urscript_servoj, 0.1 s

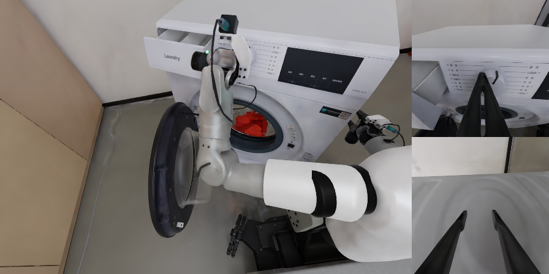R joints -7 -6 -4 19 96 6 -1, 361 -218 489, 99 -10 -11, -11 3 -99, 41. L joints -48 62 -3 -6 -82 -10 53, 354 250 834, 86 -50 -11, -50 -87 0, 0. Camera -78 354 1081, 58 3 -81, -11 -99 -11
servoj([-0.1277, -0.1025, -0.0699, 0.3387, 1.6720, 0.1106, -0.0257]) # right
rq_move(0) # right
servoj([-0.8378, 1.0747, -0.0590, -0.1056, -1.4237, -0.1695, 0.9197]) # left
rq_move(255) # left

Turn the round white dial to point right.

servoj([-0.8362, 1.0748, -0.0648, -0.1568, -1.4316, -0.1238, 0.9375]) # left
